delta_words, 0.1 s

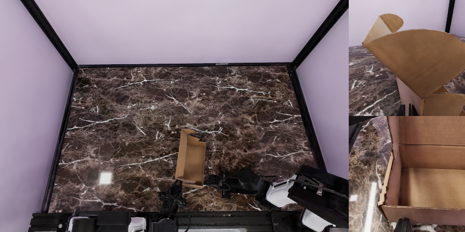R 123 882 108, -89 45 12, 14 0 99, 3. L 15 804 114, 35 9 93, 94 3 -35, 3. Camera 908, -1 91 42, 100 1 0

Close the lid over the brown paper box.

R close 1 L right 7 up 5 near 1 tipright 1 close 1
